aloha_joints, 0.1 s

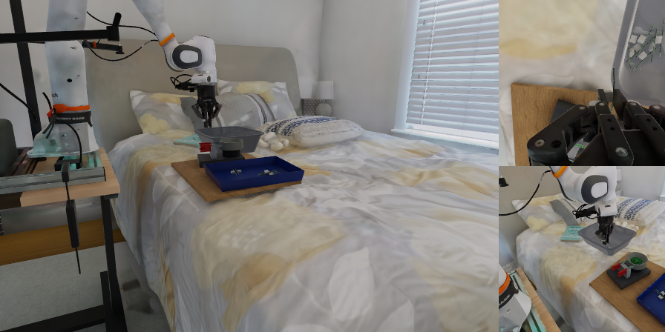R joints 12 12 -8 -139 2 151 80, 498 35 164, 2 1 -100, 98 20 2, 16. Camera 164 -1309 344, 35 90 -25, 93 -36 0
[0.205, 0.207, -0.135, -2.418, 0.041, 2.635, 1.398, 0.18]

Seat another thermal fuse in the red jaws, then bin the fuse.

[0.217, 0.313, -0.100, -2.267, 0.035, 2.584, 1.331, 0.00]
